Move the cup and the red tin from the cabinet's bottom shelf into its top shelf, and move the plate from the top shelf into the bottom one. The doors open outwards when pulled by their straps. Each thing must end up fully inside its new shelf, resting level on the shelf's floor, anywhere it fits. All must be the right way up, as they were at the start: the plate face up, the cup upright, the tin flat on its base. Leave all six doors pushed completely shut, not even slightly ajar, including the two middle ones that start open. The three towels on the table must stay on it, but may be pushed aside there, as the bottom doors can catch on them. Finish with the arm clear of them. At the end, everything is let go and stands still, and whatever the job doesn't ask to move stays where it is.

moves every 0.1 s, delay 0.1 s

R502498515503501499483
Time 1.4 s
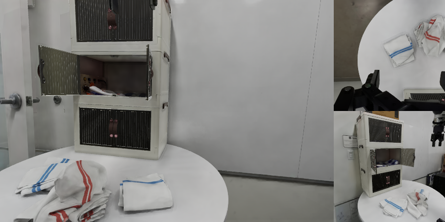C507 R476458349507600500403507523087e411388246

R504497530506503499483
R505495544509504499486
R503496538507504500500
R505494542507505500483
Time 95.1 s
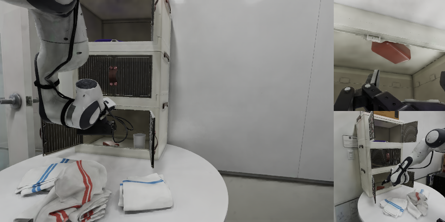C507 R416558455491572568401500487087e428448328

R496509493
R498505499
R500501502
R501500504
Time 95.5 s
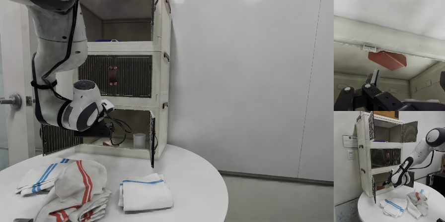C507 R415561452490574567401500486087e428448328

R501500504
R501500504
R501500504
R501501504
R501501504
R500501504
R500502503
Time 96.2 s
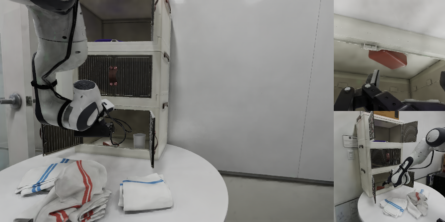C507 R415560453491573568401500487087e428448328

R500502502
R499503501
R499503501
R499502501
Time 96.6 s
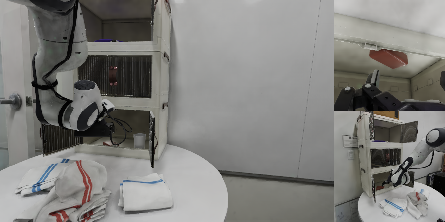C507 R415560453491573568401499487087e428448328

hold
hold
hold
hold
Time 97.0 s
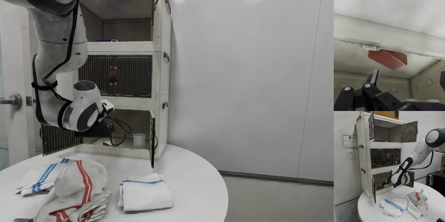C507 R415561454491573568401500487087e429451329

hold
R505508511507496501500
R509516523514493503500
R513523534520489504500
R521528540525489505500
R528527546526489506500
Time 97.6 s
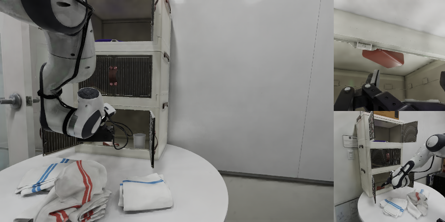C507 R413566459481565573403499476087e436464327

R532523548523492504500
R533516540517496503500e505588481
R530510532515499502500e492550492
R517504535510494501500
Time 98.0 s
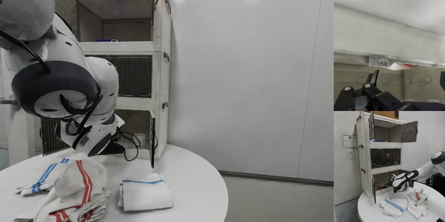C507 R420574467474553581405499470087e445489322

R505498541507487501500
R499492537506487500500e455503519
R498491530506489499500e460503516
R499494523503493497500
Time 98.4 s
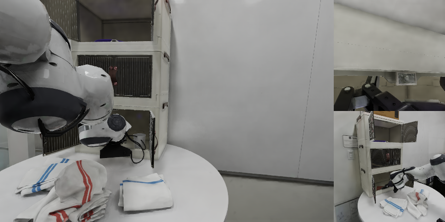C507 R422576473466551579407496463087e438494324

R499499516498496495500
R500506511493497493500
R500506511490498493500
R500499510493498494500
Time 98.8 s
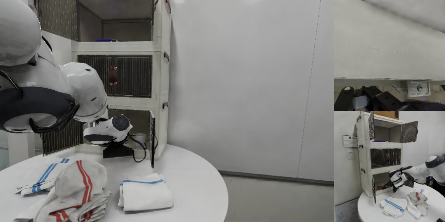C507 R421579476466556575408498460087e429495327

R500495508496499496500
R501493506
R504493504
R505494503500499500460
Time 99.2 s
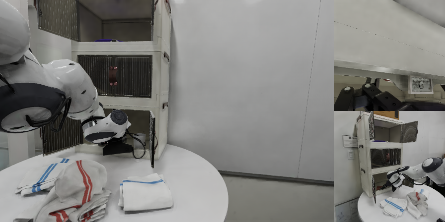C507 R420579477468560573408500460087e423496328

R505495502500499500460
R503495502500499500460
R500497501500500500460
R496498501500507500460
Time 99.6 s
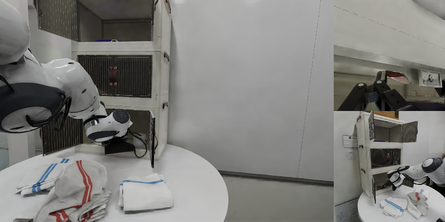C507 R422578478468560573409500459065e422496328

R493499501500514500460
R491499500500520499460e485487507
R488499499500523499460e477490507
R488499498500524499490
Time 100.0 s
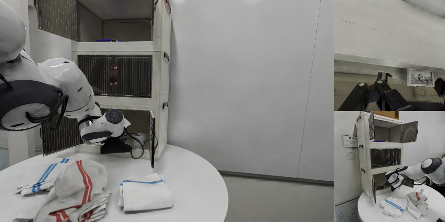C507 R421578479479559578403499475064e418496329

R491500497500525499490
R496500497500525499490
R499499497501526499490
R500499498501526498490
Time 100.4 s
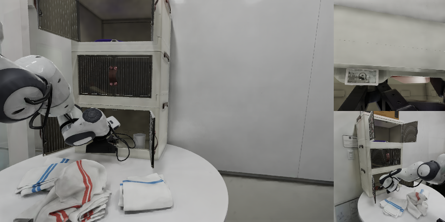C507 R416578479497561579400498497064e408498329

R503500498502528498490
R505501497503530498490e474507495
R508503496503532498490e474499498
R514504496503528498490e479495500
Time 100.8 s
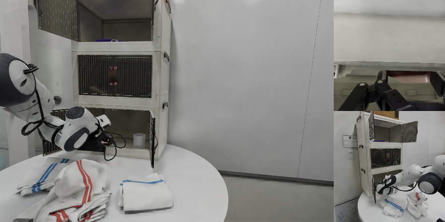C507 R410578479510561578401498513063e401500328

R522502496503524497490e485492501
R531500497503520497490e490491502
R538500496502516497490e495492503
R541502495501512497490
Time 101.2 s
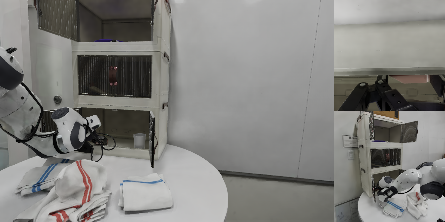C507 R406576480521559578404498527063e397500327

R537506494500508498490
R535510492499505498490
R534511492498504498490
R534511492498503498490
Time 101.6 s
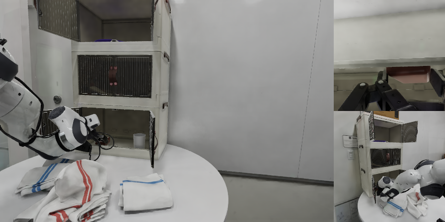C507 R407575480524558578405498531063e395499328

R534511492498503498490
R531508494498503499490
R524504496
R513500499
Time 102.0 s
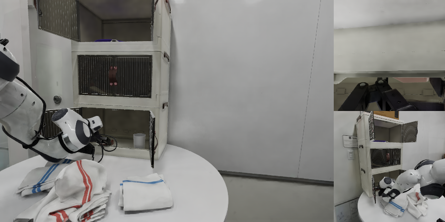C507 R415578478527559576406500533062e396499328

R503500499
R496500500
R494500500
R496500500
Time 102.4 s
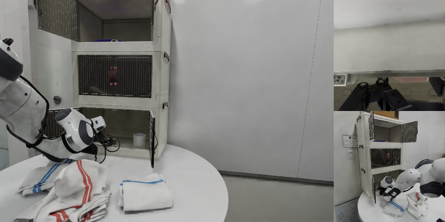C507 R416578478527560576406499534062e397498328

R497500500
hold
hold
hold
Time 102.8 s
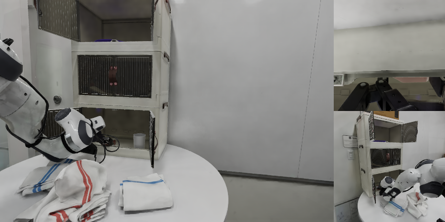C507 R415578478526560576406500533062e397498328

hold
R501500500500500500514
R501500500500500500511
R500502500500495500511
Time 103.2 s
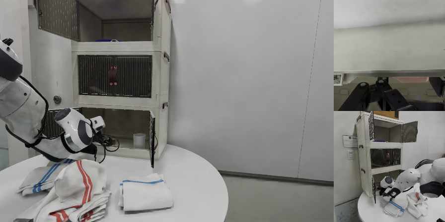C507 R415578478526560576406500533069e397498328

R500503500499489500500
R501504500498485501500
R504502502498482501500
R506498504498482501500
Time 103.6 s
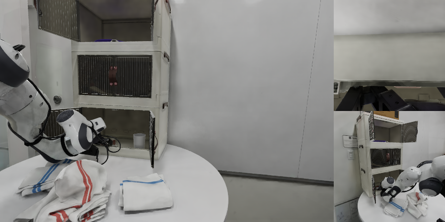C507 R413581476516562577402501520073e402497329

R506495506499481501500
R507495505500487500500
R509497504501493500500
R507502501
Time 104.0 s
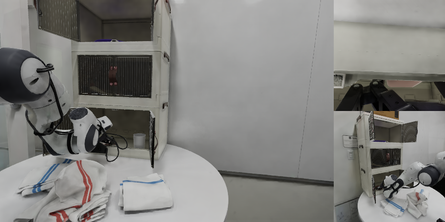C507 R414578478504563578400500505073e410496330

R502506499
R501508498
R503508498
R505508498500501500460
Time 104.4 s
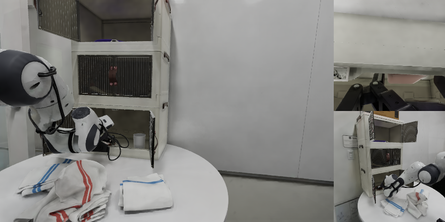C507 R413578478502563578400500503073e411496329

R505506499500501500460
R504504500500501500460
R502501500500501500460
R501501500499501500460
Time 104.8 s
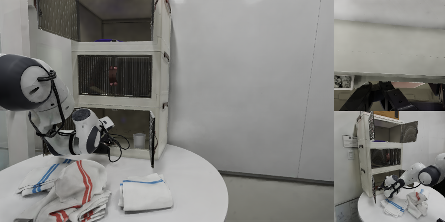C507 R414580478503562578400500504056e411498329

R500501500499501500460
R500501500499501500460
hold
hold
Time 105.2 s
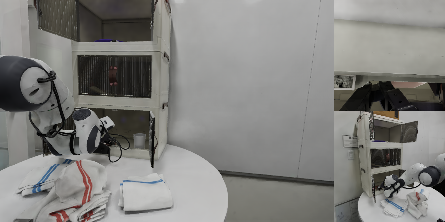C507 R415580478503563578400500504056e411498329

R498501499
R498501499
R498501499
R498501499
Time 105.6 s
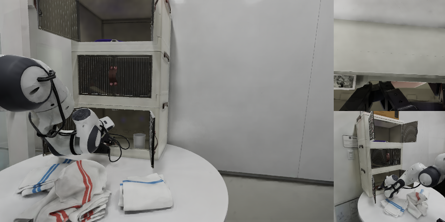C507 R415580478504563578400500505056e411498329

R498487500505504499490
R498474501510508499490
R499457500512508498490
R501444499511507499490
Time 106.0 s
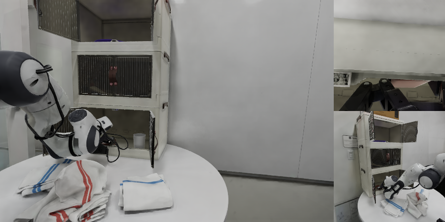C507 R412577479508557582400501509056e407495330

R509440489507506499490
R517440477503507500490
R518455460498506500490
R514469446494505501490
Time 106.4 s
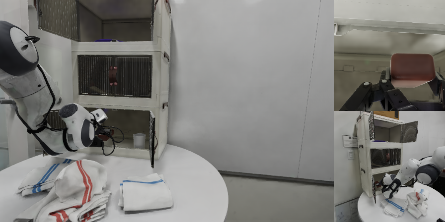C507 R412562478511551585401501512056e400482332

R509480436491504502490
R504487441491502502490
R498488439491501503490
R495486437491500503490
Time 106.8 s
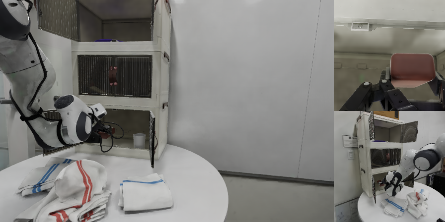C507 R415560466514556581401502515056e397464333

R494485434491500504490
R493485442492499504490
R493480442493499504490
R494476441493499504490
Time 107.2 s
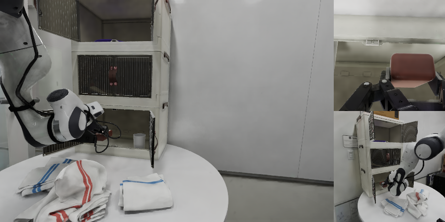C507 R415559454513563577401501516056e396451331

R494474438493499504490
R494476447494499503490
R499458450495500503490
R505441453496501503490
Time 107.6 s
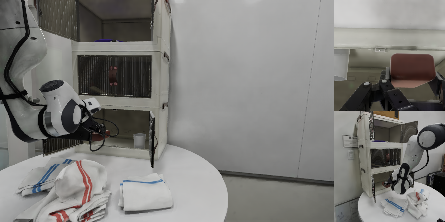C507 R416555442513567573401501517056e397439327

R511425459497502502490
R509438465497501502490
R512435467497502501490
R513433468497502501490
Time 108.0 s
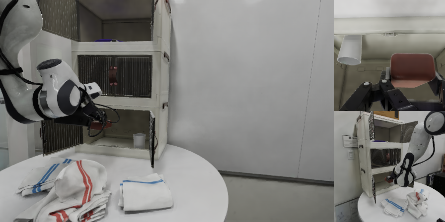C507 R421537437515567572402499521056e399424319

R517426469497502500490e515437446
R518419469497502500490
R519416468497502500490
R518415467498502500490
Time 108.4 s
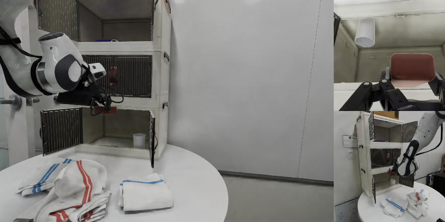C507 R429517435518568571404499526055e401411308

R518417466498502500490
R514420468498501500490
R510425470498501501490
R502448474
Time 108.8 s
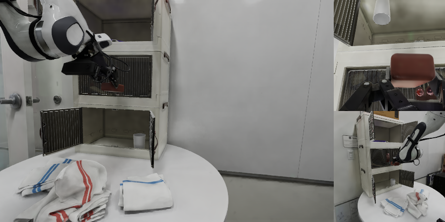C507 R438491431524567570405501532055e401400293

R500455477498500502490
R498472480
R500467483499499502490
R499473485499499502490
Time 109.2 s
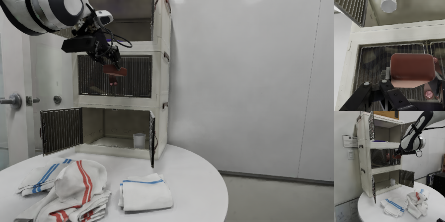C507 R440476428526567570406501534055e399395283

R500468487499500502490
R499473489499500503490
R499470492499500503490e520491476
R498473494498499503490e517493479
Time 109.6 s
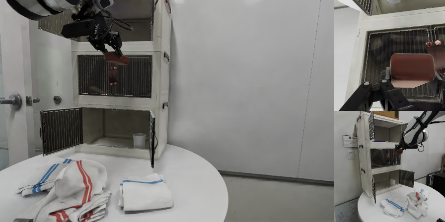C507 R443463426529565570407502537055e399392276

R500463495498500503490
R502453496499501504490
R504443498499501503490
R505437499499501501490
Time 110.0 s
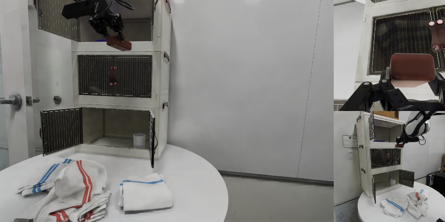C507 R446446425531564570409499541055e398391271

R506436500499501500490
R508437500499501500490
R510457514499500500490
R512476528499499500490
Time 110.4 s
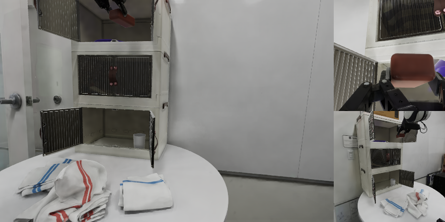C507 R448422425536561570411500546055e395391269

R512499534e545501526
R513503534500497502490e545502525
R512502534502496503490
R509501528503496503490
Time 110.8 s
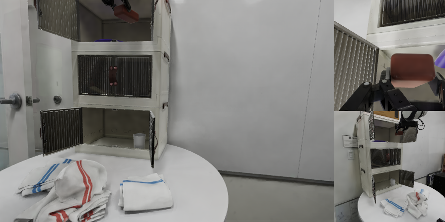C507 R452420433539561569412502548055e399392275

R507504534503496501490
R506510542503496499490
R507513538502497497490
R511517542502498495490
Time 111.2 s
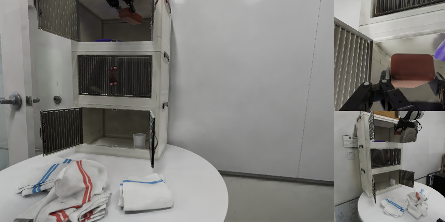C507 R453419442536559572411498546055e400395284

R513518546503498495490
R515515551504498495490
R516512543503498496490
R517510545504498496490
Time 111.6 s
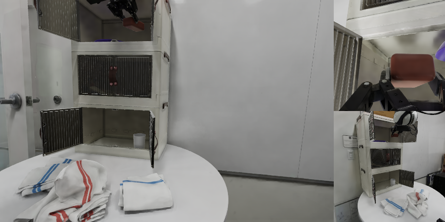C507 R455424453538557573411500546055e397402296

R517509547504498496490
R518508551505498496490
R517507544505498496490
R517515539503498497490
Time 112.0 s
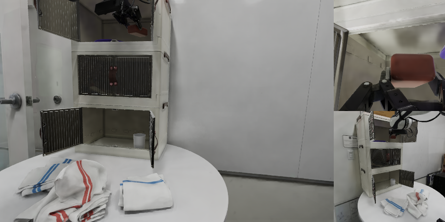C507 R458427465539554575411500546055e397410307

R515520534501498498490
R513515525
R511518516499498501490
R510519509497498503490
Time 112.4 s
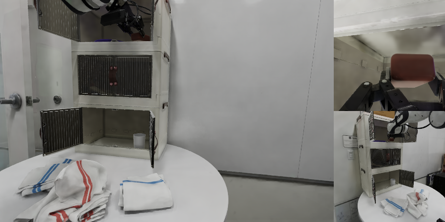C507 R459433472540553575411502546055e399417314

R508519505496498504490
R508517502496498504490
R508514501496497504490
R507512501497497504490
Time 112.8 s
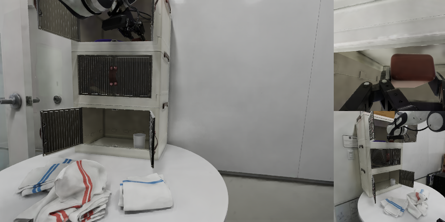C507 R460439472539557572412502547055e400419316

R507510500497497503490
R507510500497497503490
R507510500497497503490
R507510501497497503490
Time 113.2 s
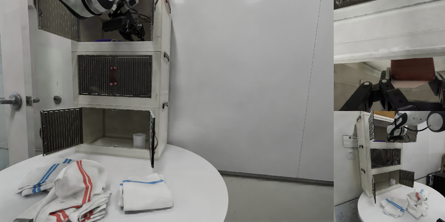C507 R460442472538561570412501547055e401419316

R507507502498497503490
R507504502499497502490
R506502502499497502490
R506501502500497501490
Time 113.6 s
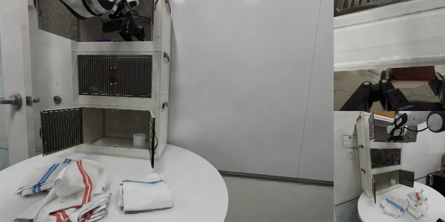C507 R460444472537562569412501547055e401419316

R506500502500497501490
R507500502500497501490
R507500502
R505500501
